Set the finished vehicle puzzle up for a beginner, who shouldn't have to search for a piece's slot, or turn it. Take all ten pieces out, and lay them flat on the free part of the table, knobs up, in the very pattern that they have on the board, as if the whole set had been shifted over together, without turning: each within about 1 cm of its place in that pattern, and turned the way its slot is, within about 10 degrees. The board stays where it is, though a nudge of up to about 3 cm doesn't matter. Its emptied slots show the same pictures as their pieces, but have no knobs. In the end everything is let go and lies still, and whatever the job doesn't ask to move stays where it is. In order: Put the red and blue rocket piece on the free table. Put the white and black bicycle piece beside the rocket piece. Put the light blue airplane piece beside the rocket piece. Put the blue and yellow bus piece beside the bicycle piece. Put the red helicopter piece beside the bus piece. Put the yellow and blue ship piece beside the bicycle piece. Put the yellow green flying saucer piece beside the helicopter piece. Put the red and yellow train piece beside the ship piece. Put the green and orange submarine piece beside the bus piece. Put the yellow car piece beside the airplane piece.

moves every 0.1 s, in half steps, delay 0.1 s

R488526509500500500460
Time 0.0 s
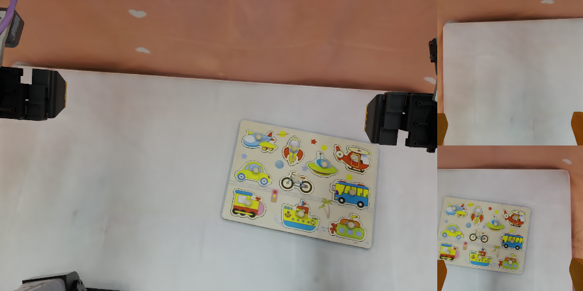C568 R565624308502587549600500495093 L430625320504588546600501491093

R479552517500500500460
R469570524500500500460
R467562530506500498477
R472550535510502497487
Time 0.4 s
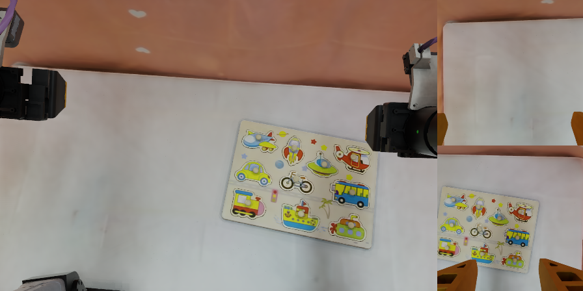C568 R561635309500590543600501498038 L430625320504588546600501491093

R474548537512502497500
R472550537510502497500
R472552537508500498500
R470554540508500498500
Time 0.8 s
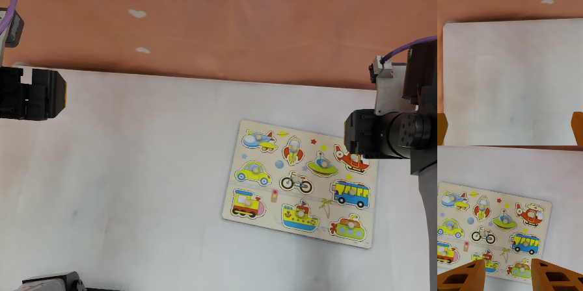C568 R556647312499591541600501500031 L430625320504588546600501491093

R472558541506500498500
R470566542502500500500
R470570542500500500500
R470572542500498500500
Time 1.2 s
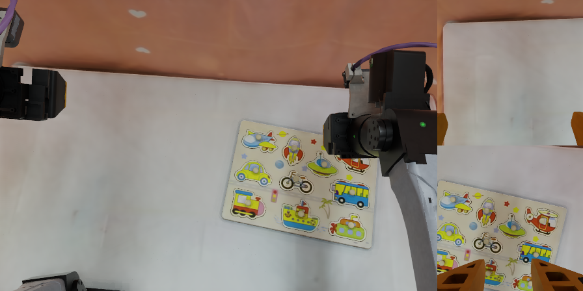C568 R551657316499592539600500503031 L430625320504588546600501491093

R468572540500498500500
R468572540500498498500
R468572538500498498500
R470574536500498500500
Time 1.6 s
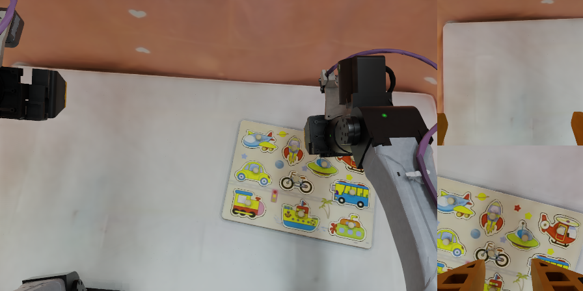C568 R546670320498594535600500507031 L430625320504588546600501491093

R472574533500500500500
R472578531500500500500
R473576529500500500500
R481554523
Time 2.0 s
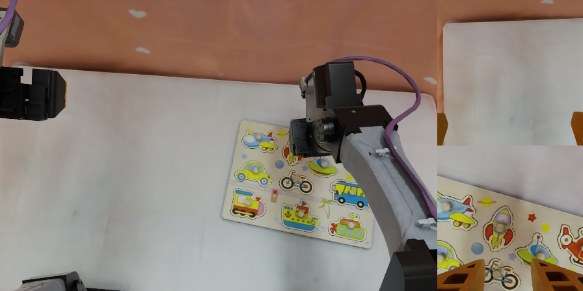C568 R541682324497595532600500509031 L430625320504588546600501491093

R487546521504500500500
R489540517
R489546513502500500500
R490546508
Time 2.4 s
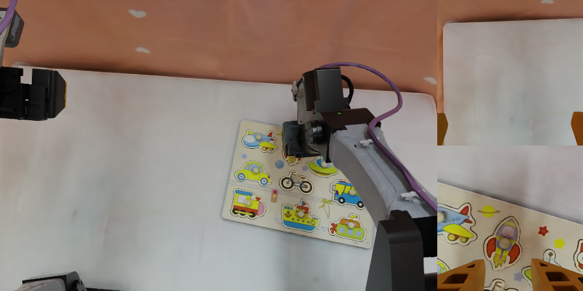C568 R540690326496595532600500510031 L430625320504588546600501491093

R492538506
R494532504
R494528502
R494526500
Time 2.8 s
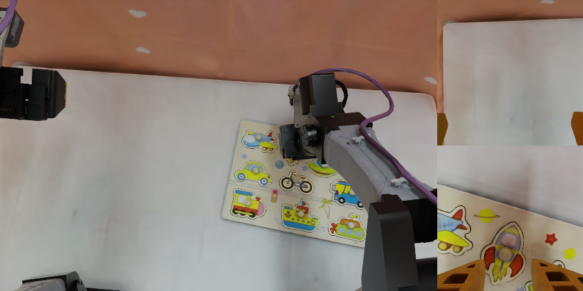C568 R539695327496595532599500510031 L430625320504588546600501491093

R494526500
R494526498
R494526498
R494522496
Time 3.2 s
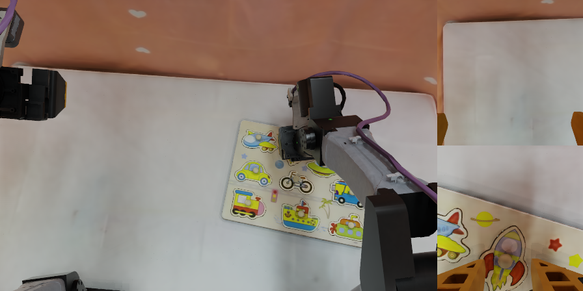C568 R539697327496595532599500510031 L430625320504588546600501491093

R496516498
R496512496
R496512496
R496512496
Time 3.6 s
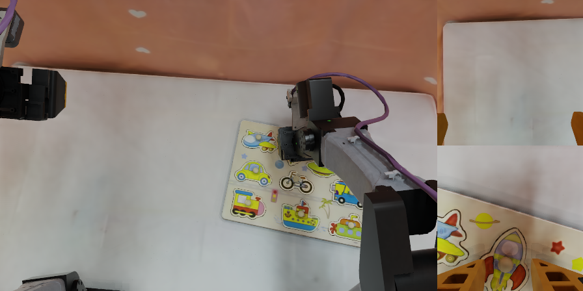C568 R539698328496594533599500510031 L430625320504588546600501491093

R496514494
R498512494
R498508496
hold
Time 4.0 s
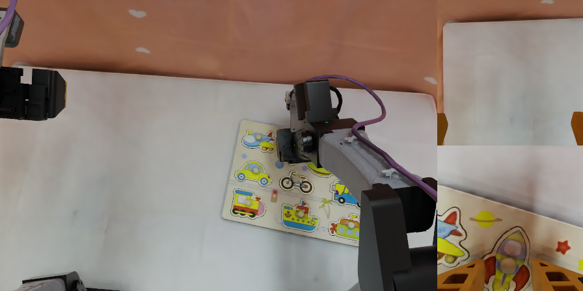C568 R538699327496595532599500510031 L430625320504588546600501491093

hold
hold
hold
hold
R500500500500500498468
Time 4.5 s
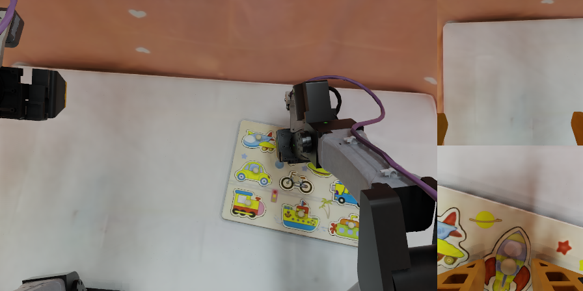C568 R538700327497595532600500509031 L430625320504588546600501491093

R500498500500500498468
R500498500500500500489
R500498500500500500490
R500498500500500500490
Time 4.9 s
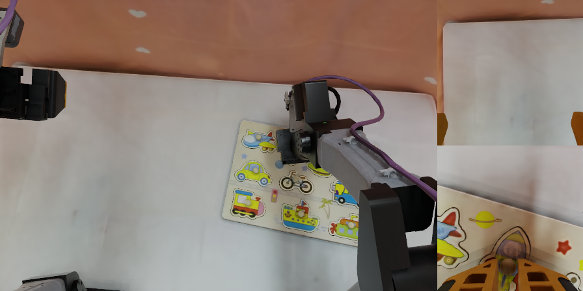C568 R538700327497595532600500509010 L430625320504588546600501491093

hold
R500470500
R500440500
R482420501
R464404504
R440414503
R428434498
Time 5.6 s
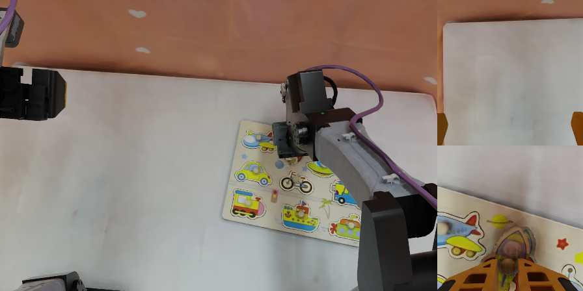C568 R534692328497595532599500511010 L430625320504588546600501491093

R423454492
R424466494498506500490
R426476498496508498490
R426488500496508498490
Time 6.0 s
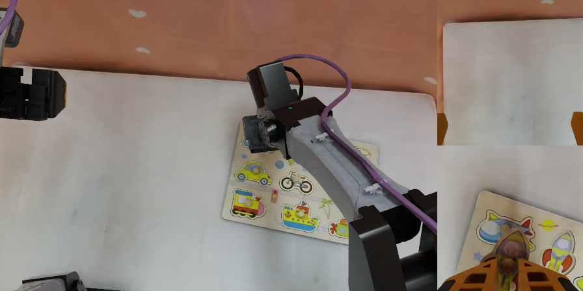C568 R520686328495594534599500513010 L430625320504588546600501491093

R426494500494508496490
R426494500496508496490
R426490502498508498490
R426490502498508498490
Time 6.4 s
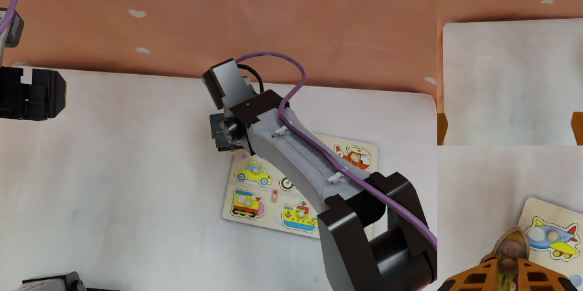C568 R505686329495594533599500513010 L430625320504588546600501491093

R426490502498508496490
R426492504498508496490
R426494502498508496490
R430494502496508494490
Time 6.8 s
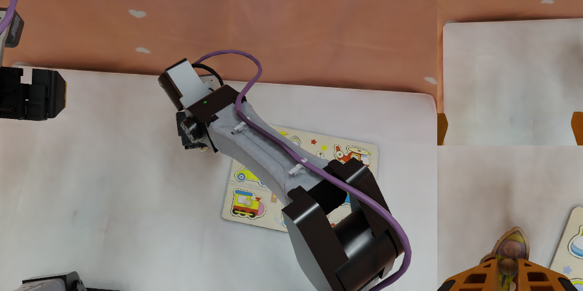C568 R490686330495594533599501513010 L430625320504588546600501491093

R430494502496508494490
R430496500496506494490
R432500497496506494490
R432504495496506492490
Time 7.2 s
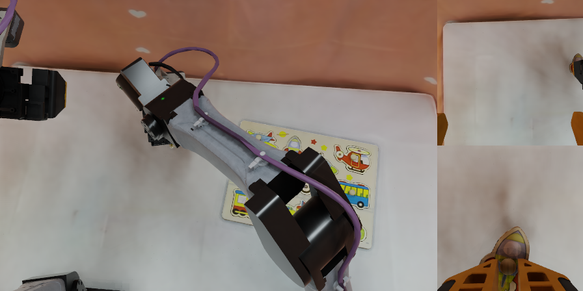C568 R475685331494594534599502512010 L430625320504588546600501491093

R434516497496506492490
R442522497496506492490
R468520496496506492490
R486526495495506490490
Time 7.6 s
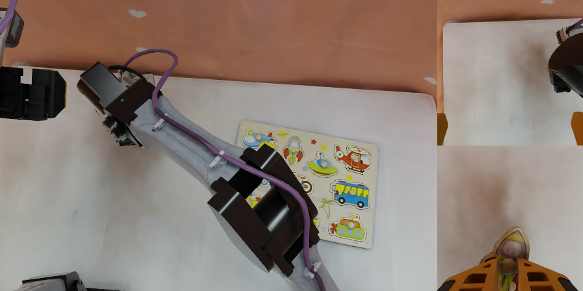C568 R461688332493594534599503512010 L430625320504588546600501491093

R494530496497506490490
R492532500498504492490
R492532498498502494490
R496526500
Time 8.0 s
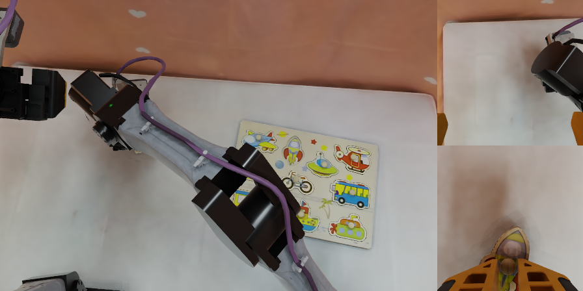C568 R458694331496595532599501510010 L430625320504588546600501491093

R498516504
R498514506
R498516506
R500520506
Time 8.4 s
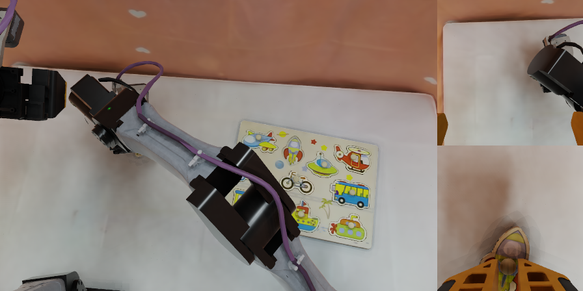C568 R458696331497595531599500510010 L430625320504588546600501491093

R502526504
R504528502
R506528500
R506524500
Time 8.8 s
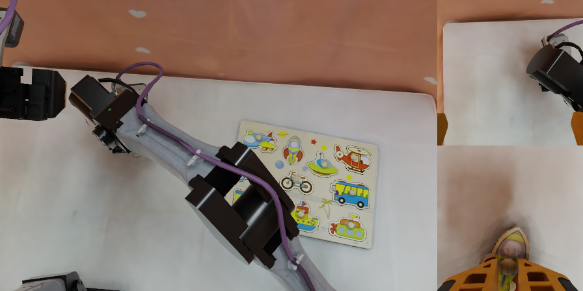C568 R457697331496595532599501510010 L430625320504588546600501491093

R508518500
R508516500
R508516498
R508516498
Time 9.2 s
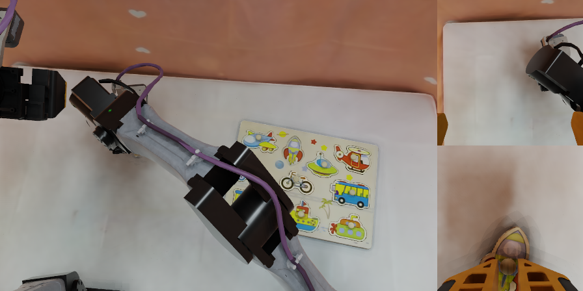C568 R457698331496595532599501510010 L430625320504588546600501491093

R508514498
R506510500
R504504500
hold
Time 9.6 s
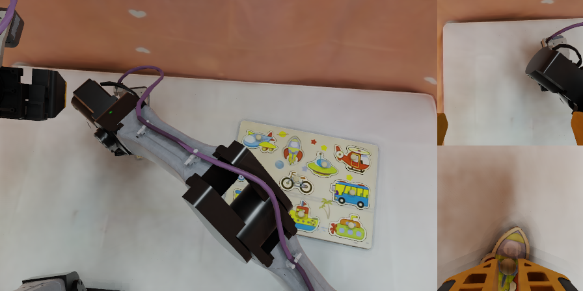C568 R458700331498595532599499510010 L430625320504588546600501491093

hold
hold
R500498500500500500521
R500498500500500500521
R500468500500500500517
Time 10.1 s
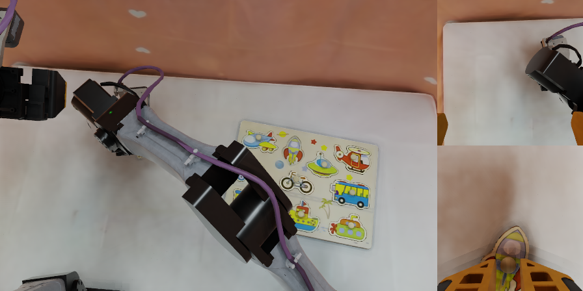C568 R458700331498595532600499510022 L430625320504588546600501491093

R500440500
R522428495
R544418490498502500500
R573426480496504500500
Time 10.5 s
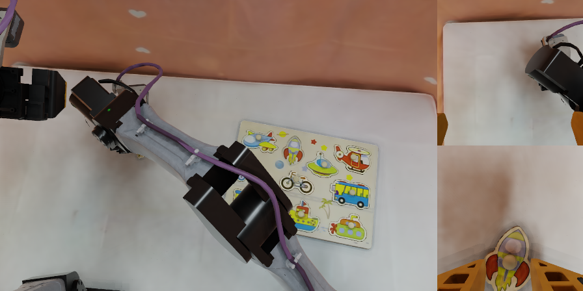C568 R458698331498595532600499510031 L430625320504588546600501491093

R591424475494504502500
R599430481494506504500
R593438487494504506500
R587450486494502508500
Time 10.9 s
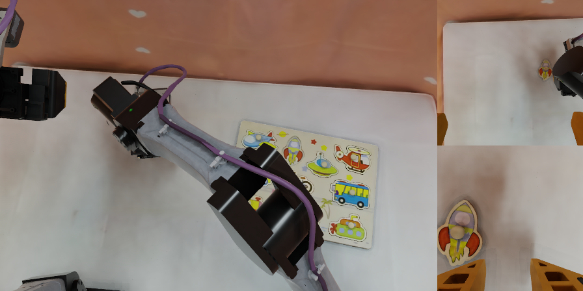C568 R472694326503596528600495506031 L430625320504588546600501491093

R581456482493500510500
R577458482495500512500
R573454486495500514500
R573456486497502514500
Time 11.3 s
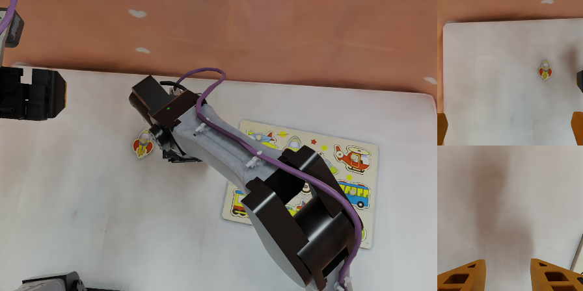C568 R488693322506598521600493502031 L430625320504588546600501491093

R571456486495502514500
R573460484495500512500
R575462482495500512500
R577464480495500512500
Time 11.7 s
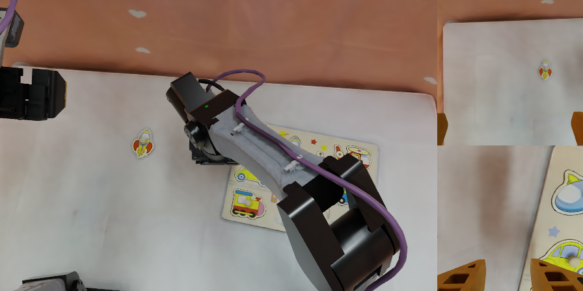C568 R501692319506598516600495498031 L430625320504588546600501491093

R577466478493500510500
R577466478495500510500
R577468476493498510500
R579472472493498510500
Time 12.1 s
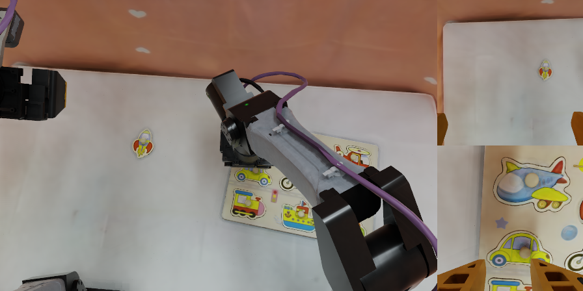C568 R515691317505599512600495494031 L430625320504588546600501491093

R579476470493496510500
R578484466492496508500
R572488466492496508500
R547486476494494508500
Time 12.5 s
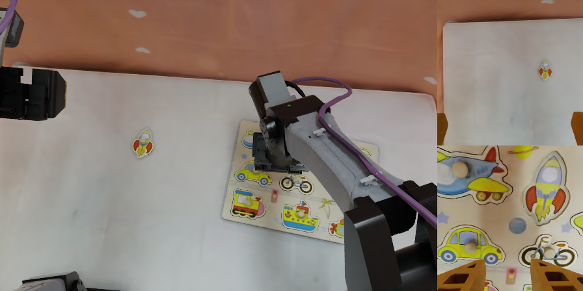C568 R529692314505600508599496490031 L430625320504588546600501491093

R533494480497492510500
R523502483499492510500
R523506485501494510500
R518502493505496510500
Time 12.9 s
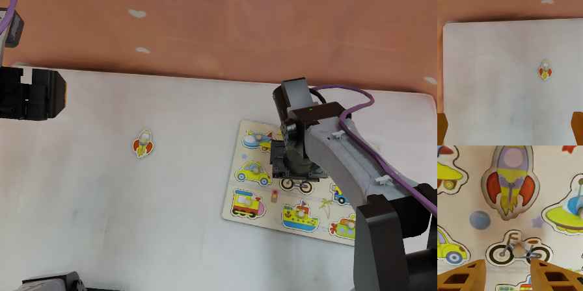C568 R536695310506600503599495491031 L430625320504588546600501491093

R506498504506496510500
R498498508508496510500
R496498508506496510500
R496500504505496510500
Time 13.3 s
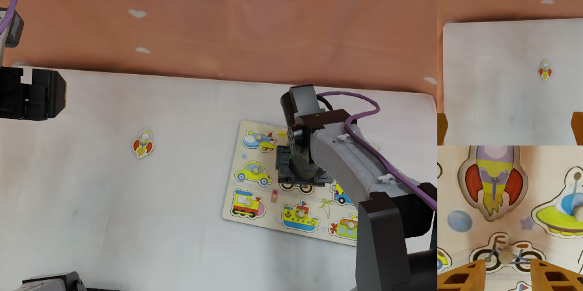C568 R539698309505600503599495491031 L430625320504588546600501491093

R496502502505498510500
R496506500503498510500
R496506500502498508500
R496502502500498508500
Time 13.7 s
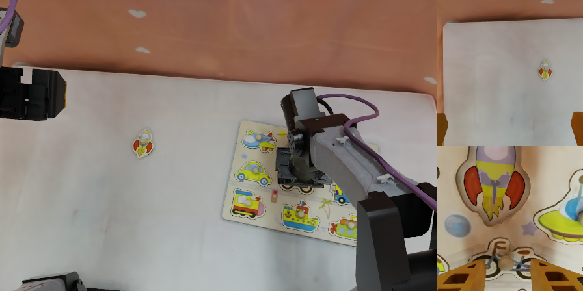C568 R539699309505600505600495492031 L430625320504588546600501491093

R496500502500498508500
R496498498498498508500
R496496498500498508500
R496496498498498508500
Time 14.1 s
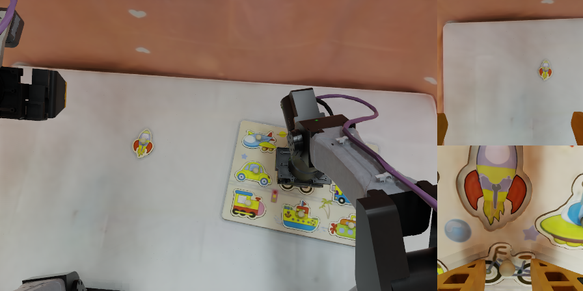C568 R539700310505600505600496492031 L430625320504588546600501491093

R496496498498498508500
R498494498498498506500
R498494498
R498494500
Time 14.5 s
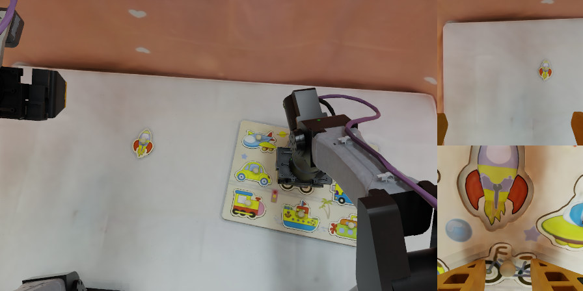C568 R538700310502600505600498492031 L430625320504588546600501491093

R498494500
R500494500
R500494500
R500494500
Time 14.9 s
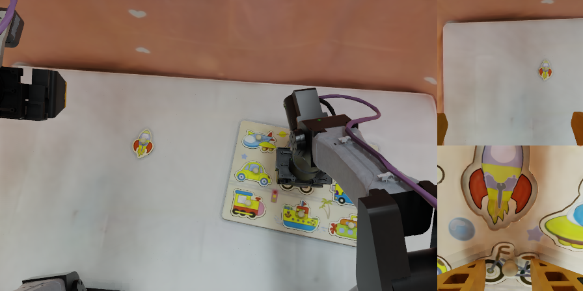C568 R538700310501600505600499493031 L430625320504588546600501491093

R500494500
R500494502
R500494500
R500494500
R500496500
R500496500
R500496500
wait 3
R500498502500500500469
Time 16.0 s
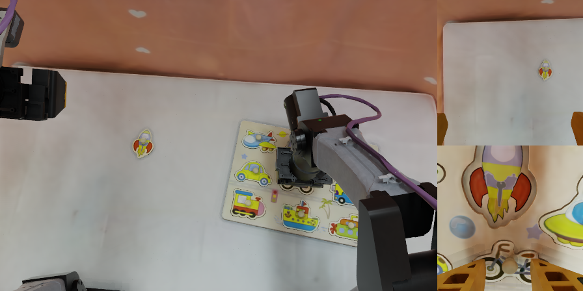C568 R538700310501600505600499493031 L430625320504588546600501491093

R500498502502500502469
R500498502502500502488
R500498504502500500490
R500502502500500500490
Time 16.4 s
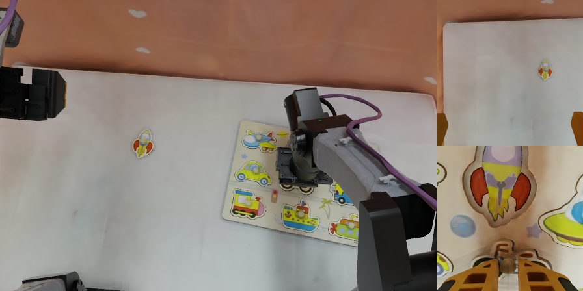C568 R538699310501600505600499493011 L430625320504588546600501491093

R500502502500500500490
hold
R500474502
R500444502
R482426503
R464422500
